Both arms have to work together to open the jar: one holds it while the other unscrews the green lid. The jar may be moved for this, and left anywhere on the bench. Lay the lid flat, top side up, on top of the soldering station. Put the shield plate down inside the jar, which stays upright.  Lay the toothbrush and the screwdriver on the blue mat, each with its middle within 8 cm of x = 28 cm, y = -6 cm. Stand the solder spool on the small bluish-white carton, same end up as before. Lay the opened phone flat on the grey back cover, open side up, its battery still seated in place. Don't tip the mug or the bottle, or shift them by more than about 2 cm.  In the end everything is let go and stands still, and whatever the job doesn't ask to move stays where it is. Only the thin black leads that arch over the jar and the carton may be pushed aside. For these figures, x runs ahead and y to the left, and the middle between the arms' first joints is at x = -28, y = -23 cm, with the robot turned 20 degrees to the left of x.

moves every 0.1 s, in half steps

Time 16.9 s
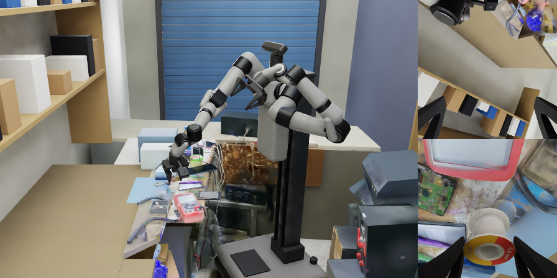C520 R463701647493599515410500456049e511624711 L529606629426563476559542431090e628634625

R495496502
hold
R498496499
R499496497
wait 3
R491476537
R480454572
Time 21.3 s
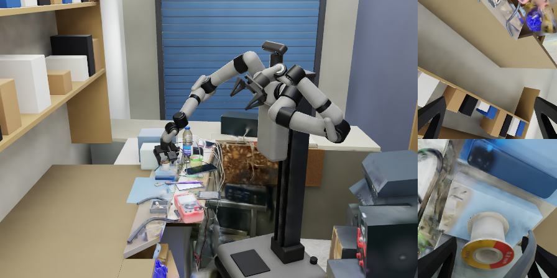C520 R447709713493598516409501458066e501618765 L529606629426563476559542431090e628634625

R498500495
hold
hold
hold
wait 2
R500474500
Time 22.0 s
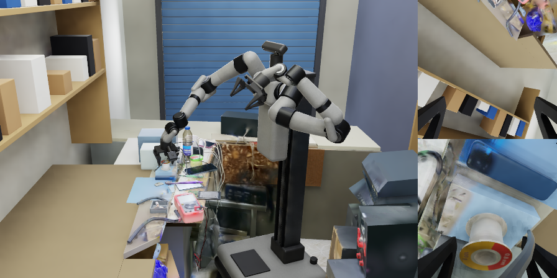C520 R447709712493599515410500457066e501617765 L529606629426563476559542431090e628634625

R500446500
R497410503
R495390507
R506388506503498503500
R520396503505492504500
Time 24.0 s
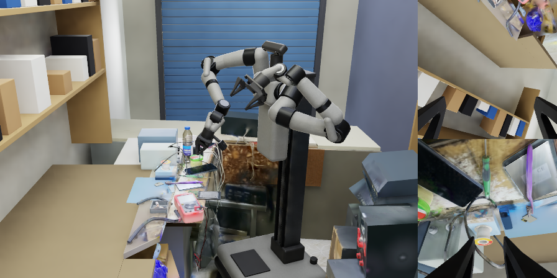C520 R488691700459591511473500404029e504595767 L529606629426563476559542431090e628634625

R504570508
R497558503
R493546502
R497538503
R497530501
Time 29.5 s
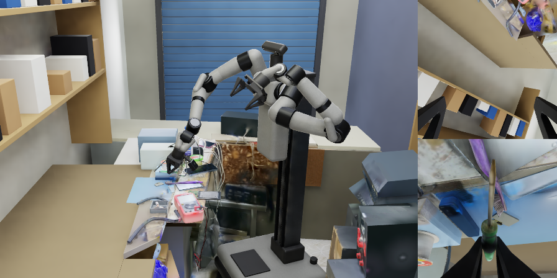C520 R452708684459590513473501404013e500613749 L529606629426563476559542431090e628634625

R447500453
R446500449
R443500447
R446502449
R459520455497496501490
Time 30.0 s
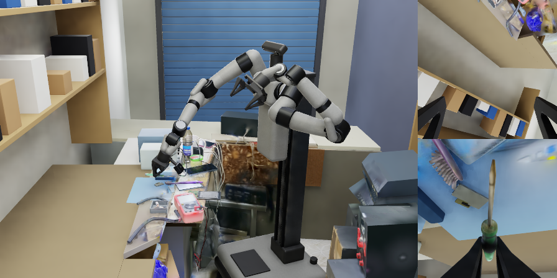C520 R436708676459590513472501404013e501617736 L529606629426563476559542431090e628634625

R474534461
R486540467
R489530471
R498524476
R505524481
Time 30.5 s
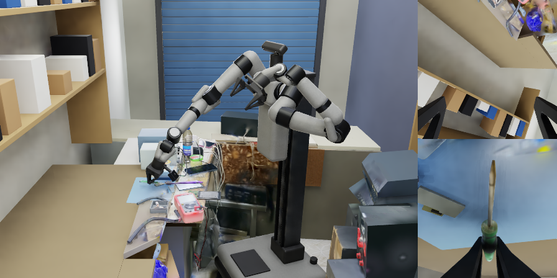C520 R431715672459590512473500404013e504622722 L529606629426563476559542431090e628634625

R507524488
R506518489
R504516489
R504514489
R503514491
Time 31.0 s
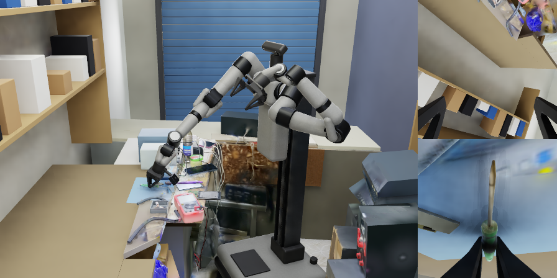C520 R432720672459591512473500404013e506625719 L529606629426563476559542431090e628634625

R503516491
R503510492500498500516
R506506494500498500516
R505502491500498500515
R503502491
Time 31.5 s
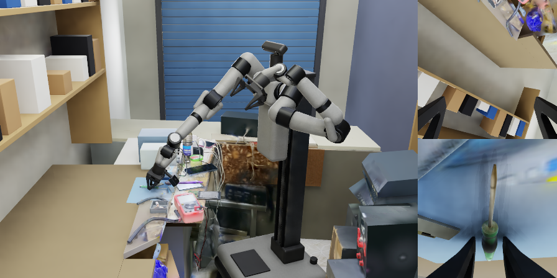C520 R432721672459590513473501404028e506627719 L529606629426563476559542431090e628634625

R505502491
R505502491
R503502491
R503502492
R504502495
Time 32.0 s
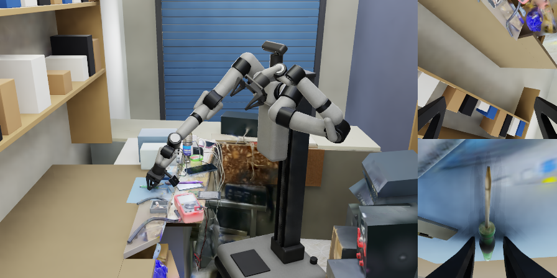C520 R432721671459590512473501404028e506627719 L529606629426563476559542431090e628634625

R503502497
R503502497
R503502497
R503502497
R503502497
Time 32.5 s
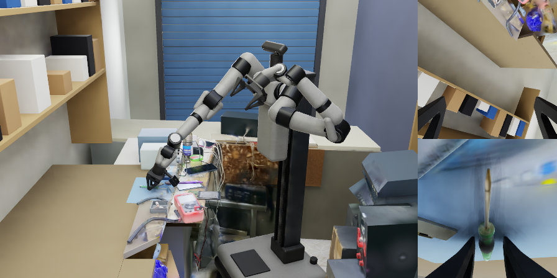C520 R432721671458590512474501403028e506626719 L529606629426563476559542431090e628634625

hold
R501472496
R501444498
R504408506497498501500
R501380515498498506500
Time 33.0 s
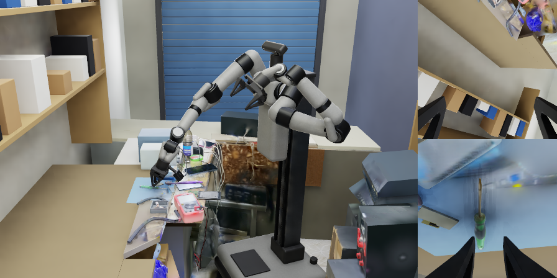C520 R439712668462592508478499402028e505618723 L529606629426563476559542431090e628634625

R521412535501496503500
R531448543503494503500
R549476546504492499500
R528484527
R524478521500496500500
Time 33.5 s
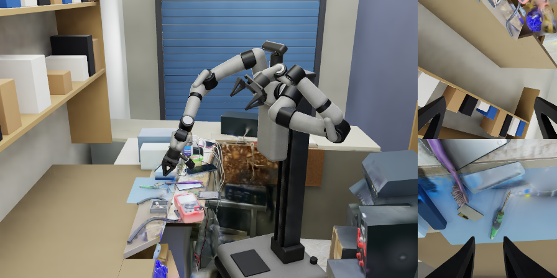C520 R450703673463593505486500401028e501605738 L529606629426563476559542431090e628634625

R538476524500492500500
R559480530501488498500
R529484521
R527482520499496502500
R539480521497494501500
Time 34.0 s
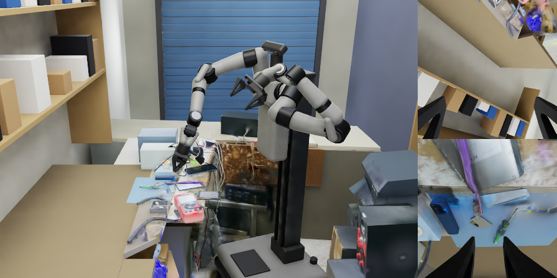C520 R463700677465594502495500400028e501599745 L529606629426563476559542431090e628634625

R561484524499490497500
R531488520
R521494518501500503500
R522500516499500504500
R535504515
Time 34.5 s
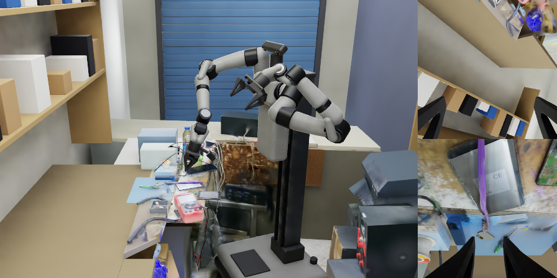C520 R476701681467594500500500400028e501596749 L529606629426563476559542431090e628634625

R523504513
R513500511501500504500
R509500512
R503498510
R492500505
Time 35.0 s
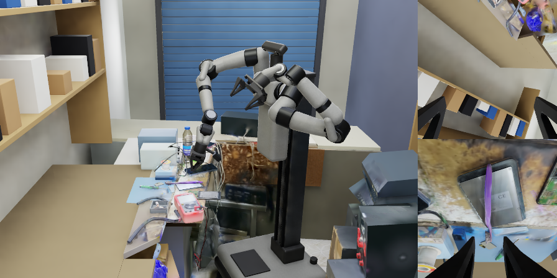C520 R481702682467595500501500400028e501596750 L529606629426563476559542431090e628634625

R488506504
R488510504
R490512505
R491510501
R491504501
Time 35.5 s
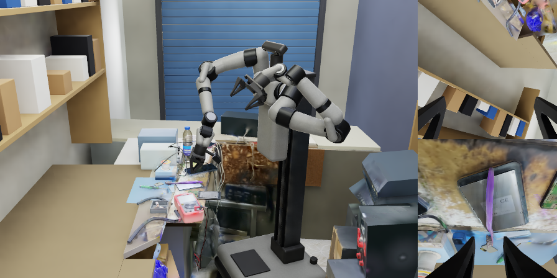C520 R481705683467595500501500400028e501598750 L529606629426563476559542431090e628634625

R491500501
R489496500
R489496500
R489496500
R489496500
R493496502
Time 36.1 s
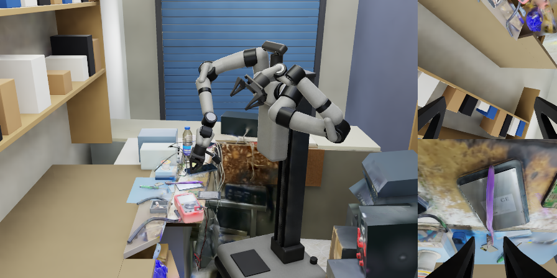C520 R480705683466594500501500400028e501598750 L529606629426563476559542431090e628634625

R496498501
hold
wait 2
R492528497
R488558498
R496560499
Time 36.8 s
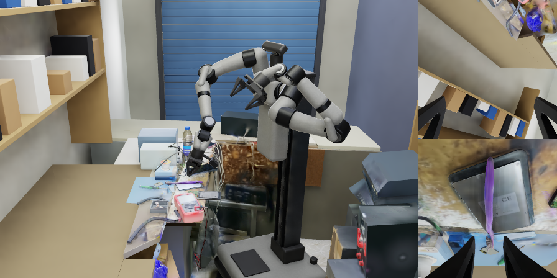C520 R477711683465594500500500400028e501602748 L529606629426563476559542431090e628634625

R509552499
R506546496
R503536497
R508526501
R507512498499498497471
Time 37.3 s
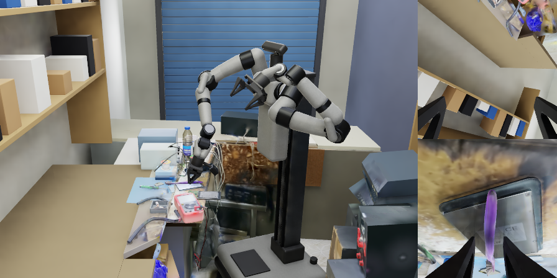C520 R477719682465594500500500400022e500609746 L529606629426563476559542431090e628634625

R505506498501498498471
R503502499501498498484
R504502501501498498492
R504502501501500498492
R504502501501500498492
R504484501
R506464502
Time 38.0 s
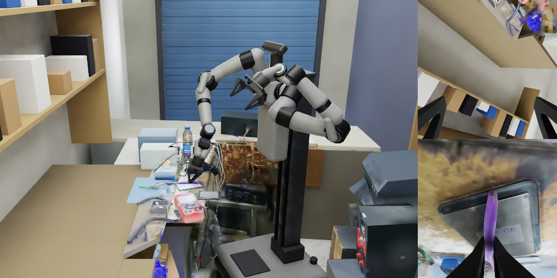C520 R478718682466594499502500400008e501608746 L529606629426563476559542431090e628634625

R499432502
R490412503
R488438504
R492476505
R500500506
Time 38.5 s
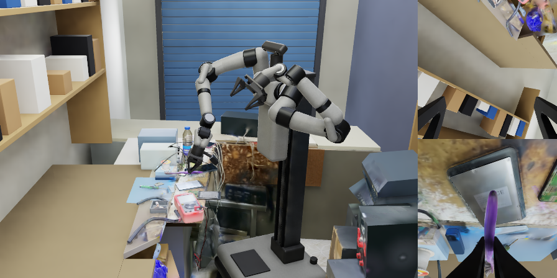C520 R478705681465594498502499400008e501599749 L529606629426563476559542431090e628634625

R501504509
R502504507
R501502504
hold
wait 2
R476500483500504500492
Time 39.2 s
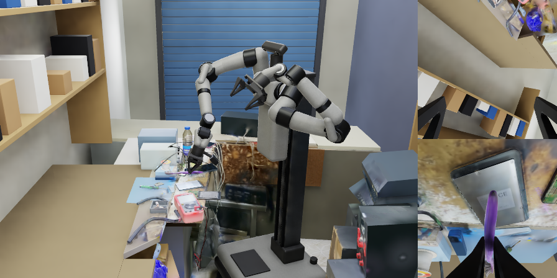C520 R477706682466594500501500400008e501600749 L529606629426563476559542431090e628634625

R451502465500510500492
R437500450499514502492
R471500462498506499492
R476504466499506497492
R459506460499510497492
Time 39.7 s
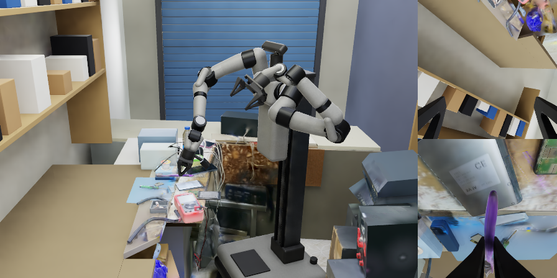C520 R465707675466594504491501400008e500604743 L529606629426563476559542431090e628634625

R439500446497514501492
R469498461
R475504463500504500492
R460506458500508500492
R441500447499512502492
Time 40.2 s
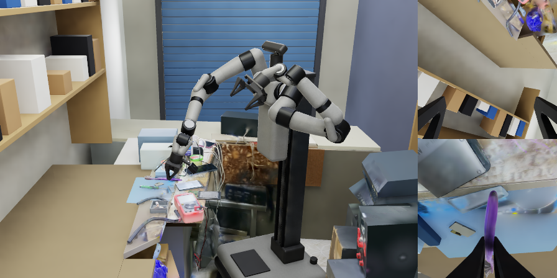C520 R452707667467594507481500402008e502611732 L529606629426563476559542431090e628634625

R470498459
R479516463500504500492
R474530465500506500492
R468530465498508499492
R486522463
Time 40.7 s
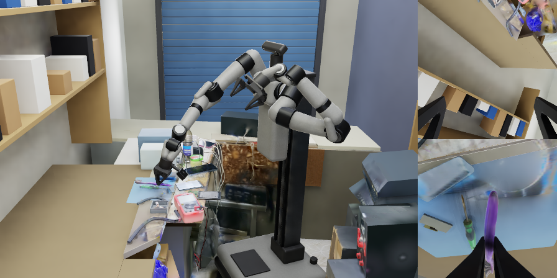C520 R442711661467594510473501404008e506617718 L529606629426563476559542431090e628634625

R503524469
R509528480
R511528487
R504524495
R501518496
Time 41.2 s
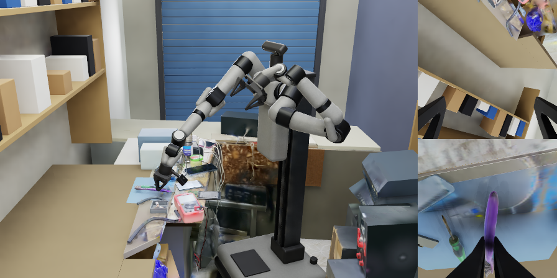C520 R443717657468594508475500403008e509622713 L529606629426563476559542431090e628634625

R501516496
R502512501
R502512501
R500512500
R500510500
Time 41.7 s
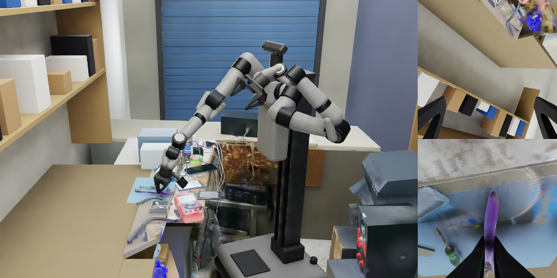C520 R443720657467594508475500403008e508626714 L529606629426563476559542431090e628634625

R500506500501500503515
R502504501502502501515
R500504500500502500513
hold
R498496495
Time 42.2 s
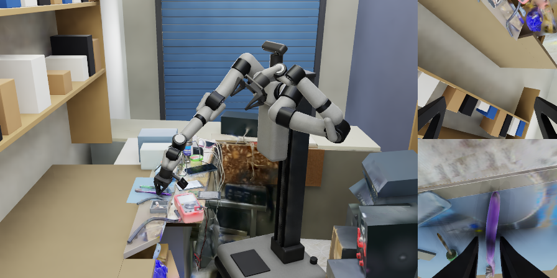C520 R444721658468594509474500403022e509627714 L529606629426563476559542431090e628634625

hold
hold
R497498497
R498498499
hold
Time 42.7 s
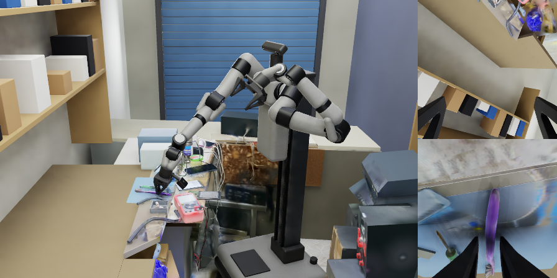C520 R444721657467594509475500403022e509627714 L529606629426563476559542431090e628634625

hold
R496498501
hold
hold
hold
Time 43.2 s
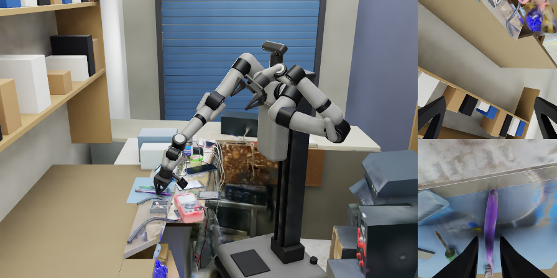C520 R443720657468594509474500403022e508626715 L529606629426563476559542431090e628634625

hold
R502472501
R502442501
R505402498498498499509
R517384495497496497509
R545426506500494489523
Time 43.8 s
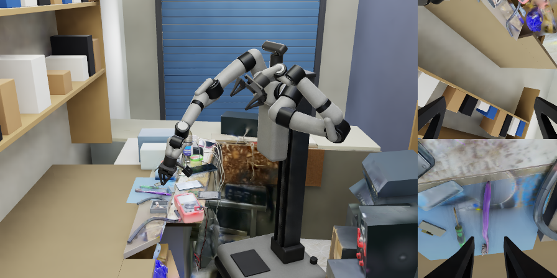C520 R451704655472596505479499402033e506613719 L529606629426563476559542431090e628634625

R548464513500496487518
R564490512501494485511
R544494507500496489500
R544492501500494489519
R556494503500494487518
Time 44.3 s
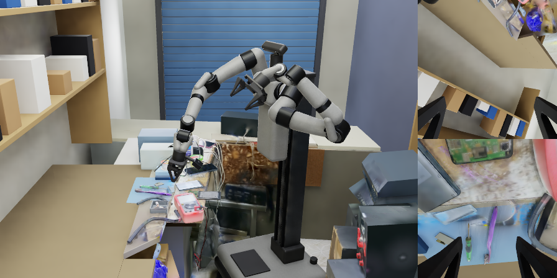C520 R464701655482598503484500401060e503607727 L529606629426563476559542431090e628634625

R574492501500492483511
R548496502500496489500
R544494503500496489518
R555496507500494487518
R575496504499492485511
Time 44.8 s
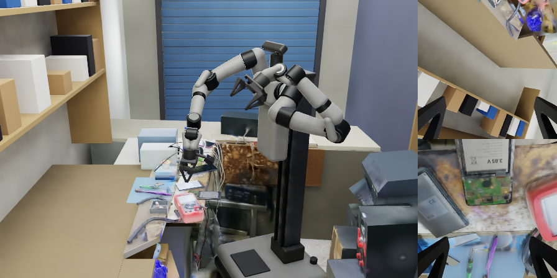C520 R480700654493600500490500400082e502606731 L529606629426563476559542431090e628634625

R551496501500494489500
R542500500500498494507
R539506504501500496507
R551508501500498494505
R540504500
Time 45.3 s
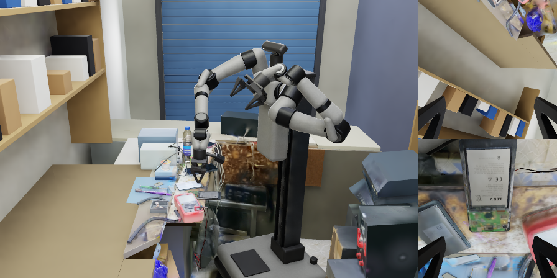C520 R491700654498600500493500400089e501606733 L529606629426563476559542431090e628634625

R532504499
R525506501501498498500
R519504500e498510506
R513508500e498514506
R506514502
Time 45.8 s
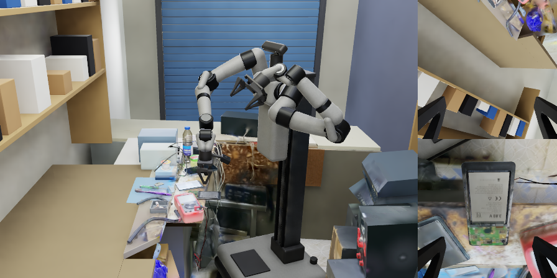C520 R497702654500600500494500400089e501607733 L529606629426563476559542431090e628634625

R497514503
R495516502
R500516500
R503508497
R505504498
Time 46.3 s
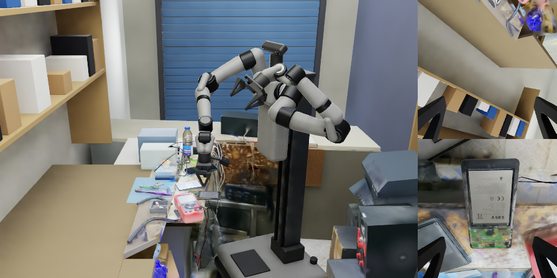C520 R496704654500600500493500400089e501609733 L529606629426563476559542431090e628634625

hold
hold
R501532498
R503562497
R508570501
R514562497
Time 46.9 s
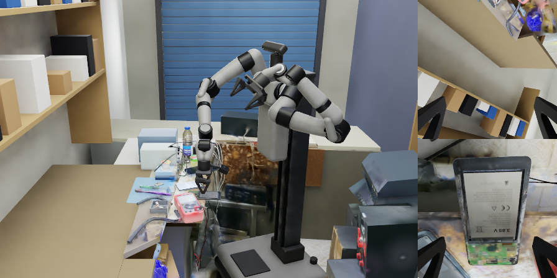C520 R495715654499600501492501400089e502615731 L529606629426563476559542431090e628634625

R509556493
R506542496
R511528500
R508510496499498497463
R504504495499498497463
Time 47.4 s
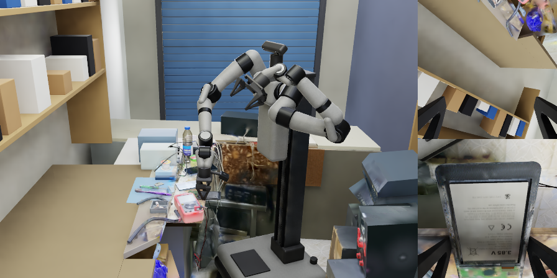C520 R496722654499600500493500400075e504620728 L529606629426563476559542431090e628634625

R504502499501498498476
R504502499501498498479
R504502499501500498479
R504502499501500498479
R504486499
R504468499
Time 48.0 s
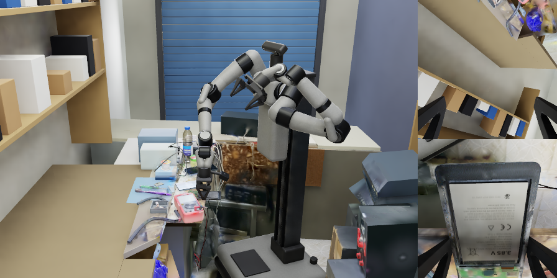C520 R496721654500600500494500400074e504620729 L529606629426563476559542431090e628634625

R504440501
R493420502
R489444502
R489478500
hold
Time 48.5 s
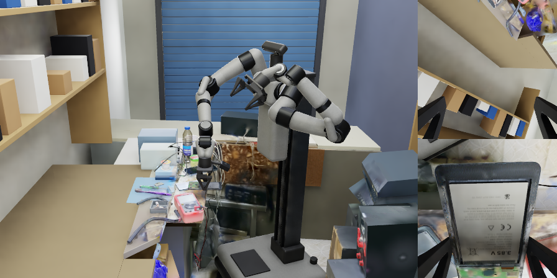C520 R496709653500600499494499400074e502613731 L529606629426563476559542431090e628634625

R501502504
R501500504
R501500504
hold
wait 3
R487500519500492500490
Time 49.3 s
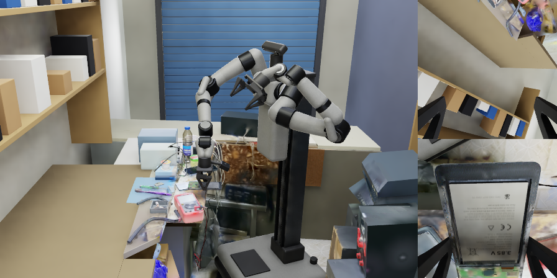C520 R496710654501600500494500400074e502612732 L529606629426563476559542431090e628634625

R474502537500482500490
R461502556499474502490
R453500560497470503490
R462498546497478501490
R462500546499478502490
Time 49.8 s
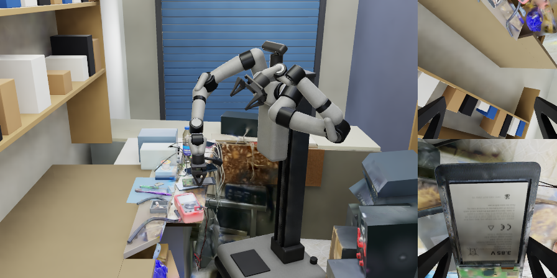C520 R489711666501600500513500401074e500609739 L529606629426563476559542431090e628634625

R460500551499472502490
R468498542499476502490
R463508542499482502490
R474514535497482501490
R480518533500482500490
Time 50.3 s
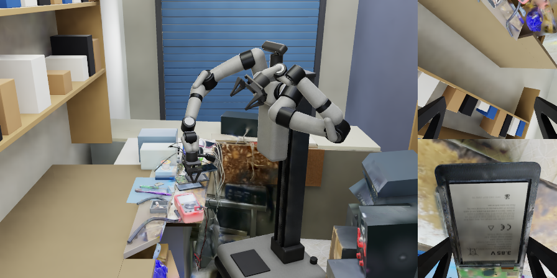C520 R481712676500600500530500405074e500608742 L529606629426563476559542431090e628634625

R486516527500488500490
R494518511498494499490
R502522501
R506524500
R508518496
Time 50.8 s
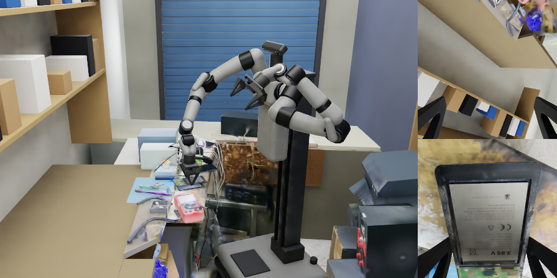C520 R478717680499600500532500405074e500610743 L529606629426563476559542431090e628634625

R507514492
R504512495
R506514496
R506514494
R508510495
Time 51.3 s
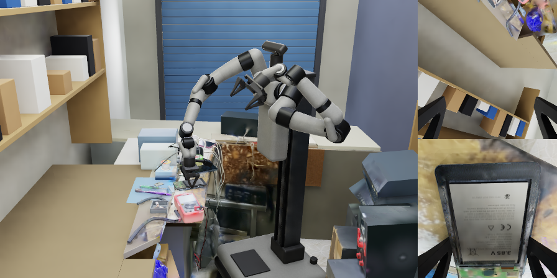C520 R478720680499600500532500405074e500612741 L529606629426563476559542431090e628634625

R508504495501494498517
R508502495501494498517
R508502496499496497515
R505500498
R505500498
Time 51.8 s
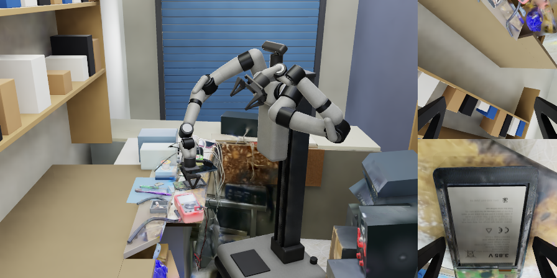C520 R479721679500600500534500406089e500613741 L529606629426563476559542431090e628634625

R503500497
hold
hold
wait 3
R500472500 L494520498515498499500
R500444500 L489542496530496498500
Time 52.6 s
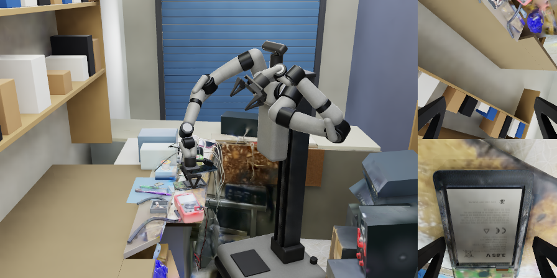C520 R480718679501600499535499406089e500611742 L528608628426564479559545433090e628635626

R497422501 L489550496536494496500
R491420507 L492542497529494496500e502522511
R493422508 L492536499526496499500e501522509
R494422504 L492532499526496499500
R495420502 L491530497526496499500
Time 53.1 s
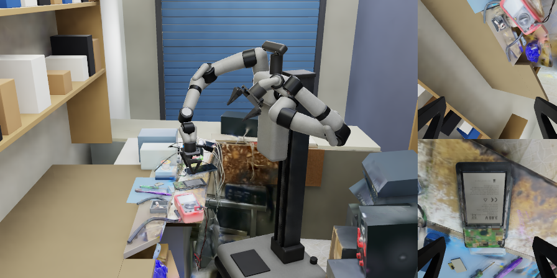C520 R480700679501600499535499406089e500599746 L526618628429570492562558448090e630639629

R494420504 L490538498527496497500
R496450505 L494522498517496500500
R497454520501510503500 L494524498518496498500
R506448536502518501500 L492534499524496498500
R496446539504518501500e515460548 L492538497527496497500
